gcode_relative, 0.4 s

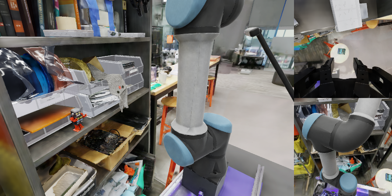R 470 -94 893, 10 -41 -91, 4 -91 42, 40. Camera -145 532 769, 63 -68 -38, -73 -68 0

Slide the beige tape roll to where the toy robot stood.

G91 G1 X4.6 Y107.1 Z-3.5 A6.0 B-12.6 C5.3 S39.8
